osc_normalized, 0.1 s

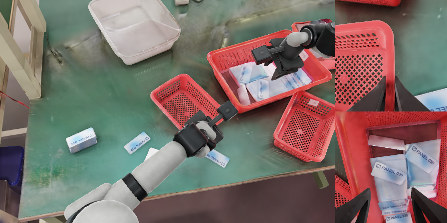R 537 -302 153, 10 18 -98, 99 10 12, 51. L 421 -91 56, 44 -43 -79, -86 -46 -23, 9. Camera 24 112 850, 52 -9 -85, -17 -98 0

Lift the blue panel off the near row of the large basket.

[0.000, 0.000, 0.000, 0.000, 0.000, 0.000, -0.15, -0.003, 0.001, 0.047, 0.000, 0.000, 0.000, 1.00]
